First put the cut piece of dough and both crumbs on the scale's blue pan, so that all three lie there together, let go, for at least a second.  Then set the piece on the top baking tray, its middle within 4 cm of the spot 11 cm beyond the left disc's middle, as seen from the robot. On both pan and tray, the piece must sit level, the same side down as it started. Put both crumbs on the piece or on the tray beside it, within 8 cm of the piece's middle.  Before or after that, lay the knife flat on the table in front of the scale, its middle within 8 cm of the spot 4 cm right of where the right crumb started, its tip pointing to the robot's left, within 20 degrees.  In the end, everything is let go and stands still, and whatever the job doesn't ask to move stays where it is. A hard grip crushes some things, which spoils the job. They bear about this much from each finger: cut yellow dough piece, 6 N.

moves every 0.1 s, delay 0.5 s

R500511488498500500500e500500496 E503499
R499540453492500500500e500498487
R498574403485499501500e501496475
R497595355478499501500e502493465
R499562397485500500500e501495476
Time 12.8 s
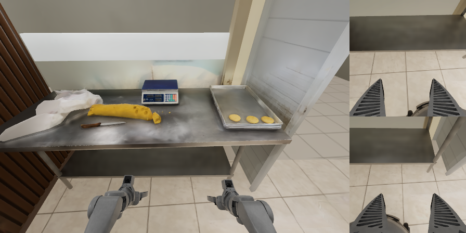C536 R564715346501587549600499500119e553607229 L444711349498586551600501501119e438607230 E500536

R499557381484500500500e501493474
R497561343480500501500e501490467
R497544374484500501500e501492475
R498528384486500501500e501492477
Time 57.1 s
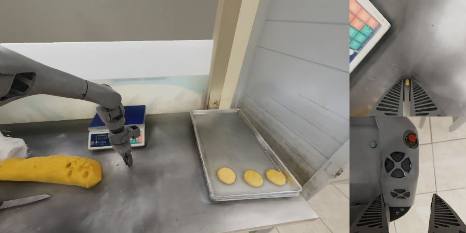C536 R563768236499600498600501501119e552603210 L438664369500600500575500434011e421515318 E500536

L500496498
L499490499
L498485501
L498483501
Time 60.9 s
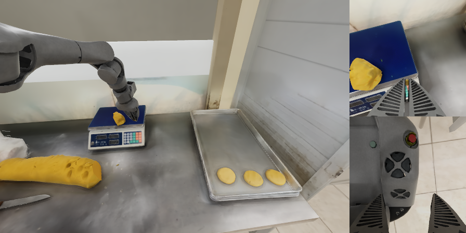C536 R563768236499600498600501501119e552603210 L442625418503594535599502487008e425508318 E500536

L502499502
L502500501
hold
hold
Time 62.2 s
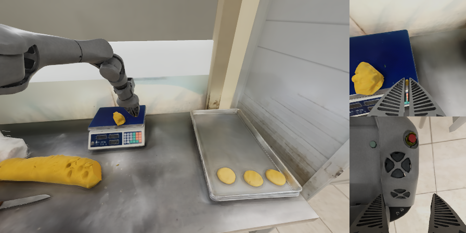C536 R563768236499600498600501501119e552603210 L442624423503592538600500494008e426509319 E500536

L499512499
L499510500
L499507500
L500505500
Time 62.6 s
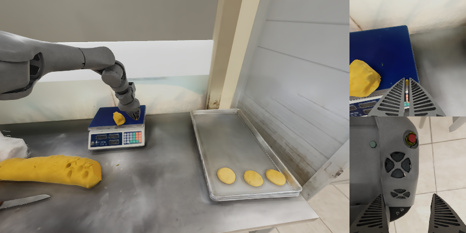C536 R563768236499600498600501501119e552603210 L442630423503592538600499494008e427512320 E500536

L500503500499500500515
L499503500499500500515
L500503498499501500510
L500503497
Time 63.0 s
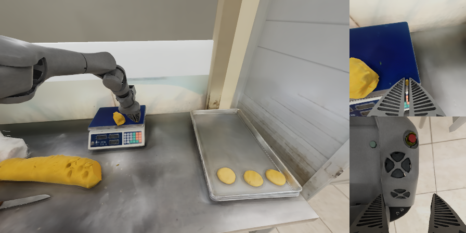C536 R563768236499600498600501501119e552603210 L442633422503593538600499494008e427514320 E500536

L499502497
L499502498
hold
L500495500
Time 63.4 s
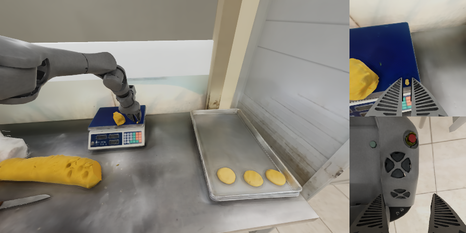C536 R563768236499600498600501501119e552603210 L442633423503593538600499495021e428514321 E500536

L500488500
L500483502
L501481502
L502481502
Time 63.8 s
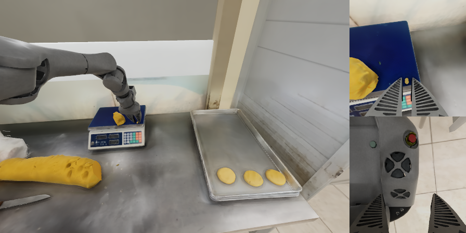C536 R563768236499600498600501501119e552603210 L442634423503593537600499494022e428514320 E500536

L502481502
L502482501
L501482502
L502482501
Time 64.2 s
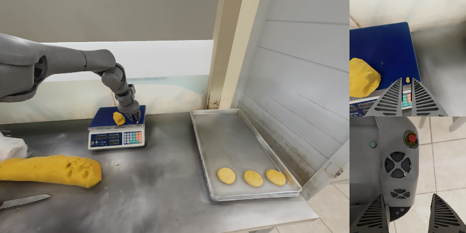C536 R563768236499600498600501501119e552603210 L441631422503593537600500494022e427513320 E500536

L502481502
L502481502
L502482502
L503488502
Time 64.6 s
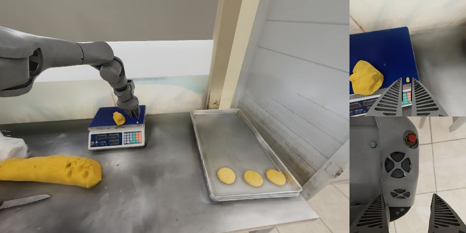C536 R563768236499600498600501500119e552603210 L441625422503593537600500494022e427509319 E500536

L503493502
L502496501
L502496501
L502497501
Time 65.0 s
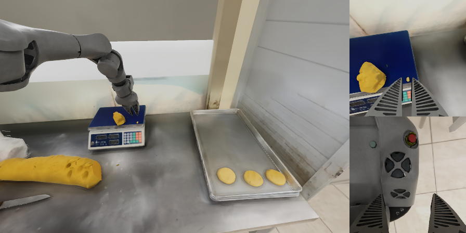C536 R563768236499600498600501500119e552603210 L441619422503593537600500494022e427507318 E500536

L502498500
hold
hold
hold
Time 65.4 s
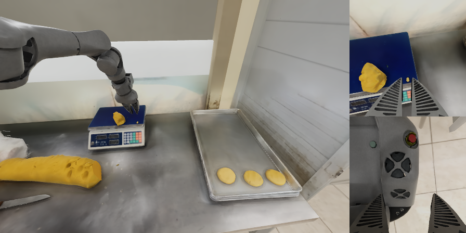C536 R563768236499600498600501500119e552603210 L441617422503593537600500494022e427506318 E500536

hold
L498504497500502501500e498500499
L492515488498506504500e494500498
L483529474496512507500e490500497
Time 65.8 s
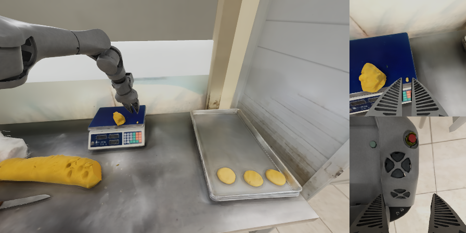C536 R563768236499600498600501500119e552603210 L441617422503593537600499494022e427505318 E500536

L477543455492518507500e485500495
L473548440488521507500e482500493
L472549426485521506500e481500492
L472548414483521505500e481500492
L475540416483518503500e482500491
L483528431486514501500e486501493
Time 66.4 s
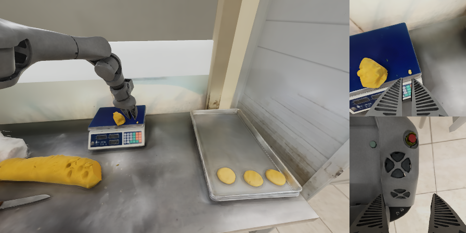C536 R563768236499600498600501500119e552603210 L437626414502595532598505482022e424505317 E500536

L489516455491509500500e491500495
L495506481496504500500e496500498
L499501498
hold
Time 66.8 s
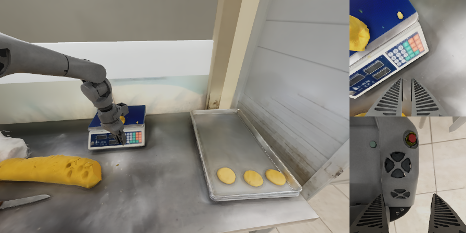C536 R563768236499600498600501500119e552603210 L426645383500599511588505453022e417506314 E500536

L498501499
L498501499
L498501499
L498501499
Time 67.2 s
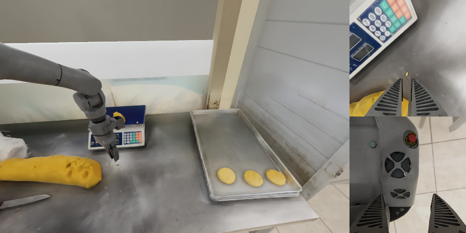C536 R563768236499600498600501500119e552603210 L423651368501600500583499444022e414506312 E500536

hold
hold
hold
L500506500
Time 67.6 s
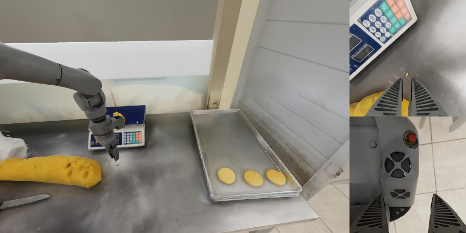C536 R563768236499600498600501500119e552603210 L423651368501600500582499443022e414506312 E500536

L500512500500502500500
L501516501
L502516502501503500500
L501516501
L502516501500503500500
L501517502500503500500
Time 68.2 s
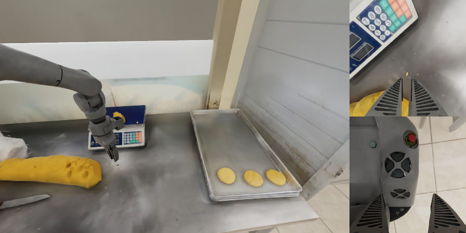C536 R563768236499600498600501500119e552603210 L422652368500600499582499443022e414507313 E500536

L502512502
L501509501
L501509501
L502508501
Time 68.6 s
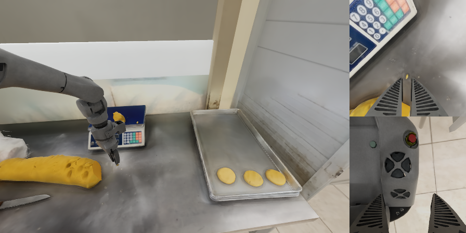C536 R563768236499600498600501500119e552603210 L422658368500600500580500440022e415510314 E500536

L502506502
L501503503
L501502502
L501502502
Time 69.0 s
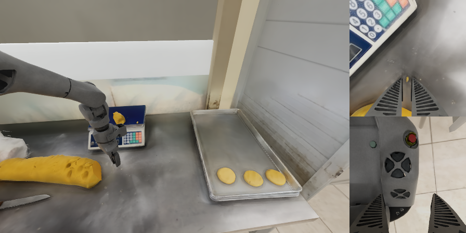C536 R563768236499600498600501500119e552603210 L422662368500600499579500439022e416513316 E500536

L502502503
L502502503501501500485
L501502502501501500485
L503501501500500499494
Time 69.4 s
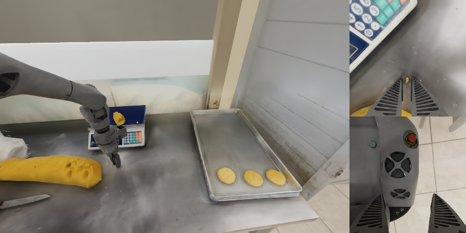C536 R563768236499600498600501500119e552603210 L422664368500600499579499439022e417514316 E500536

L502501502
L502501501
hold
L501498501
L501496501
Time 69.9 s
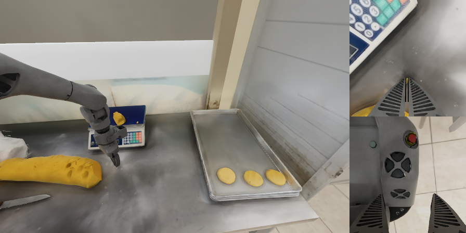C536 R563768237499600498600501500119e552603210 L422664368500600500579500439005e417515316 E500536

L500490502
L499485503
L498483503
L498483502
L497483502
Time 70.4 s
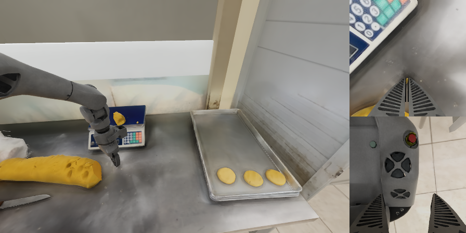C536 R563768237499600498600501500119e552603210 L423664368500600499579499439005e417514316 E500536

L498486502
L498486502
L498485502
L497484503
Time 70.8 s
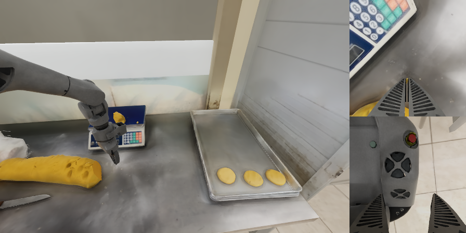C536 R563768237499600498600501500119e552603210 L422659369501600499579499439005e416511315 E500536

L497484503
L497483502
L498486502
L499492501
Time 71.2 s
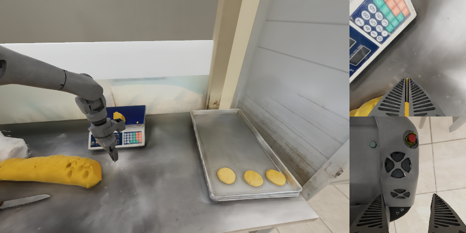C536 R563768237499600498600501500119e552603210 L422654369501600499579499439005e415508314 E500536

L499497500
hold
hold
hold
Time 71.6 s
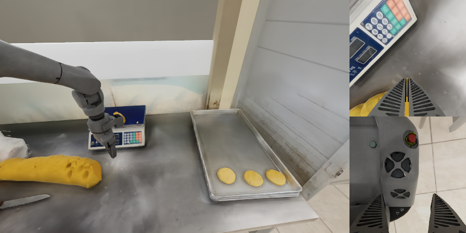C536 R563768237499600498600501500119e552603210 L421649370501600499579499439005e415505313 E500536

L502497509502499500500e500499500
L509491531507494499500e503501502
L517483558513488498500e506504505
L521476574516483496500e508507507
L521471578516478495500e510509508
L517468573515476494500e510510509
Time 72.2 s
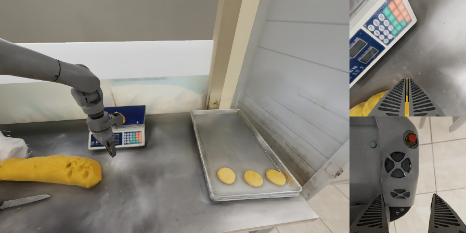C536 R563768237499600498600501500119e552603210 L421647371500600500579500439005e415504312 E500536

L513470560512476493500e509510508
L508473546508477492500e508510507
L505480532505482493500e507509506
L502492515502489496500e504506504
